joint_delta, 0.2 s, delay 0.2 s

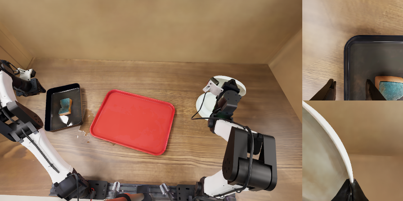R joints -12 99 41 56 16 -90, 461 -395 211, 88 -47 -4, 4 -2 100, 3. L joints 39 146 144 -76 13 20, 438 564 102, 31 -4 -95, 31 -94 14, 31. Camera 20 -43 797, 49 3 -87, 4 -100 -1

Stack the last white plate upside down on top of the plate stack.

R496501506521448497497 L508540552486523509499
